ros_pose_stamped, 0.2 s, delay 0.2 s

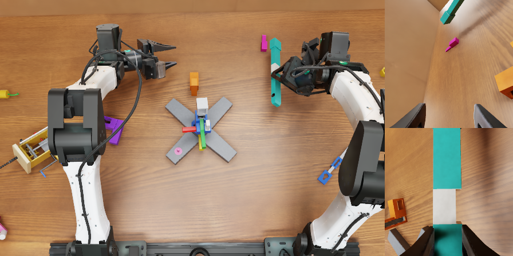R 458 -215 105, 44 47 -77, -23 -77 -60, 24. L 534 82 102, 27 -93 -24, -67 -1 -74, 43. Camera 21 36 913, 34 -1 -94, -2 -100 0
right_pose: {position: {x: 0.4584, y: -0.2154, z: 0.1054}, orientation: {x: -0.922, y: 0.182, z: -0.181, w: 0.289}}
right_gripper: {position: 0.0236}
left_pose: {position: {x: 0.5335, y: 0.0818, z: 0.1024}, orientation: {x: 0.374, y: -0.693, z: 0.603, w: 0.128}}
left_gripper: {position: 0.0432}

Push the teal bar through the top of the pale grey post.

right_pose: {position: {x: 0.4629, y: -0.1451, z: 0.1019}, orientation: {x: -0.884, y: 0.177, z: -0.119, w: 0.416}}
right_gripper: {position: 0.0000}
left_pose: {position: {x: 0.5498, y: 0.0778, z: 0.0816}, orientation: {x: 0.308, y: -0.690, z: 0.648, w: 0.093}}
left_gripper: {position: 0.0435}
